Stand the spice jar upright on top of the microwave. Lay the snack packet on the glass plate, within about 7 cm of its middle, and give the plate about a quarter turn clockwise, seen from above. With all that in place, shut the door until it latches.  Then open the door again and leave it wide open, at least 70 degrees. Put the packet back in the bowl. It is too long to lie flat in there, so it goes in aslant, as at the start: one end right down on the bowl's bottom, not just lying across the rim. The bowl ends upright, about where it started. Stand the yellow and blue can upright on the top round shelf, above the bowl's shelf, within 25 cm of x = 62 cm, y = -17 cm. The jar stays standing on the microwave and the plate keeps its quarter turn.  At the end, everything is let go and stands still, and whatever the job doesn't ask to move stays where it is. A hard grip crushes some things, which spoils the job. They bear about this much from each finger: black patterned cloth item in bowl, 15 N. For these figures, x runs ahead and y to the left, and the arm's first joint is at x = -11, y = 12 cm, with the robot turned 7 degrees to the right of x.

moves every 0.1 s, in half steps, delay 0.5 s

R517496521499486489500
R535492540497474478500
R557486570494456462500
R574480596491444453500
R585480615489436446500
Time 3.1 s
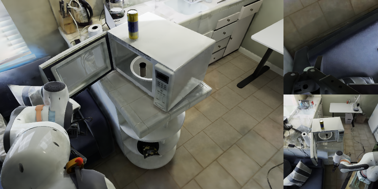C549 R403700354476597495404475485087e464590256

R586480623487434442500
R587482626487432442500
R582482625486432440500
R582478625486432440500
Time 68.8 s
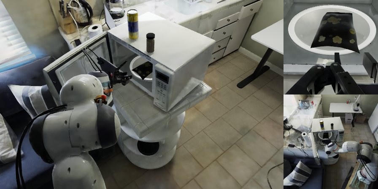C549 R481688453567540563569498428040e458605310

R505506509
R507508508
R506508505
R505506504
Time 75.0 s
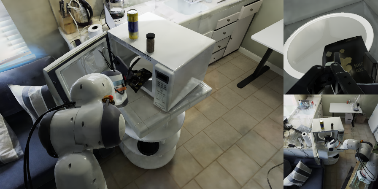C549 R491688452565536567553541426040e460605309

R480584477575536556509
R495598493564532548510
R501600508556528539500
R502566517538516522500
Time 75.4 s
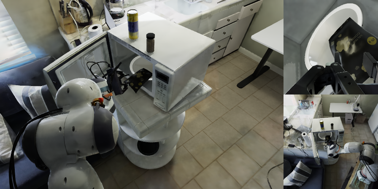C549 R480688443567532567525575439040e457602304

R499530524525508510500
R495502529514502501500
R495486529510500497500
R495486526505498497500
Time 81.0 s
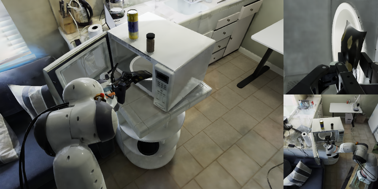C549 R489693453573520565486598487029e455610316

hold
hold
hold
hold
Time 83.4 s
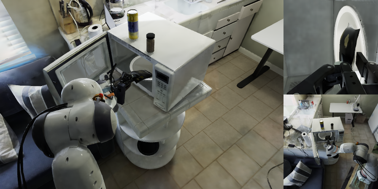C549 R490692451574518564487598487018e454610315

R424434428486500515500
R415442411482500516500
R442462424484500510500
R472478442487502507500
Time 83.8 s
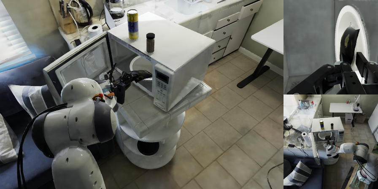C549 R489690451574517565487598488018e454609314

R497494462490504503500
R507504475492504501500
R506506482492504501500
R505504484493504502500
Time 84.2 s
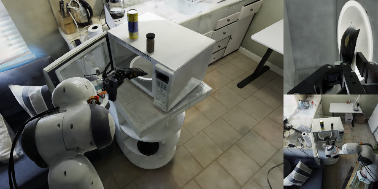C549 R478680446572523565482597485018e454603306

R505500487494504501500
R503496490
R502494494
R501496496
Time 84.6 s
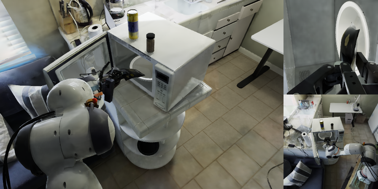C549 R476678442571526565480597483018e455600301

hold
hold
hold
hold
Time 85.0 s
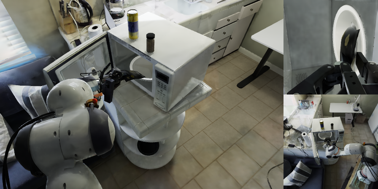C549 R476679440572528563479596481018e455600301

hold
hold
R474506482500496500500
R445510460499492502500
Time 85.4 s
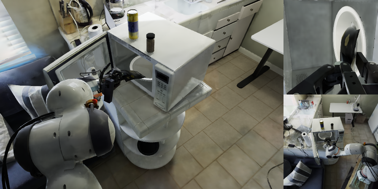C549 R476678440573528563479596481018e455599300

R406514426498486503500
R380514401499482504500
R363512383499480504500
R359512372501480506500
R363516370499480507500
R369520372499480507500
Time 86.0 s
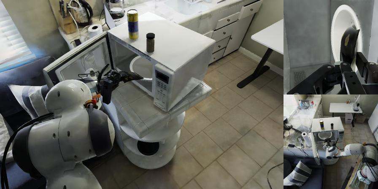C549 R472680438571529564480596479018e455599298

R383544377499482507500
R393566383501482506500
R422606401501486506500
R446636417501490506500
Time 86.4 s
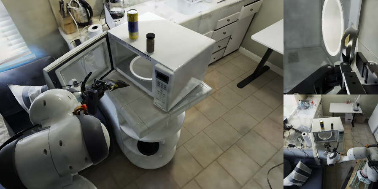C549 R448683421562532571481595474018e454595288

R477660442502496504500
R494676465
R505684484506498502500
R506690492507496501500
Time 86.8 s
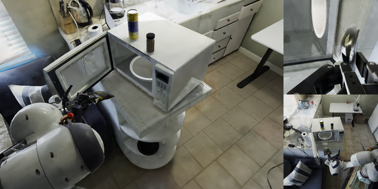C549 R432690405555535576482594470018e453593282

R511690493507496501500
R512690494507496501500
R519686495506496502500
R528686494508496503500
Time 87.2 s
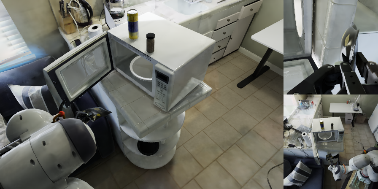C549 R429712392553537576481593468018e447596287

R543682491508496503500
R554678486509494502500
R568674482507494501500
R576670478506494502500
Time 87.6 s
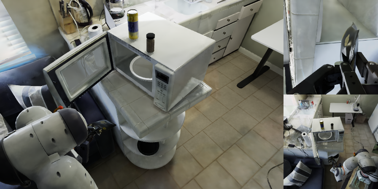C549 R434738387554537576482593468018e437606303

R581668477506494502500
R584668477506494502500
R587668477506494502500
R591670475506494502500
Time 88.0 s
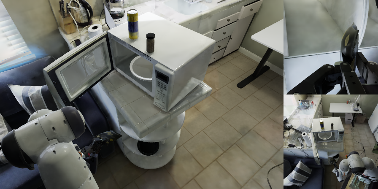C549 R442762381554537575481593468018e429622316

R603668492506494502500
R613666508506494502500
R626654540505496504500
R636642566505496504500
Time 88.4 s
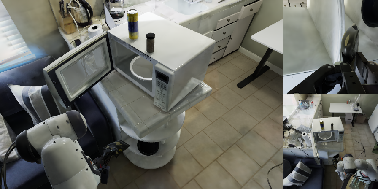C549 R457787373554537576482593468018e424644326

R628620577505496504500
R615606577503496505500
R574578555501496506500
R537554537501494506500
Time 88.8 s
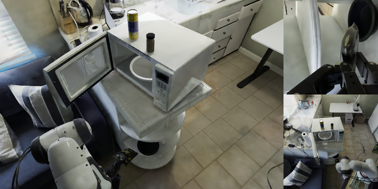C549 R470805370554536576482593469018e424663332

R510536520498494506500
R497526513498492506500
R499520512498492506500
R499518512499492504500
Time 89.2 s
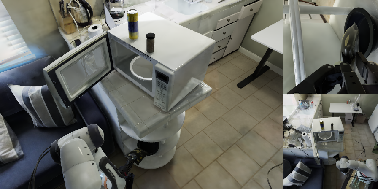C549 R488819378555534577483594471018e432679336

R503514510499494504500
R505510507
R502506504
hold
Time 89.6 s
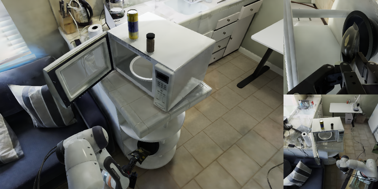C549 R491823380555534577482594471018e436683337

hold
hold
hold
R503498500
